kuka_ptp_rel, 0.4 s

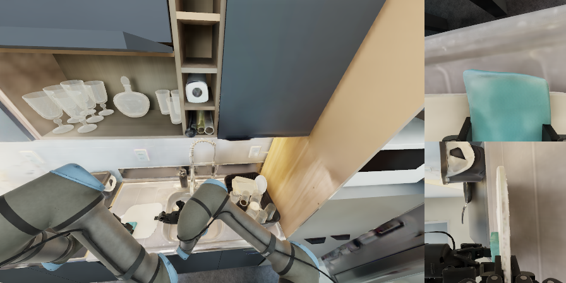R joints -38 -165 -98 62 119 80, 445 301 213, 14 94 -31, -4 -31 -95, 10. L joints -38 -126 -123 -37 79 -118, 395 474 171, -4 -31 -95, 14 94 -32, 67. Camera 27 9 1157, 79 -8 -61, -8 -100 3

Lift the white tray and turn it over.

R: GRIP(0.0)
L: PTP_REL {A1 -1.24, A2 2.04, A3 -2.75, A4 0.95, A5 -0.34, A6 -1.22}
L: GRIP(26.8)
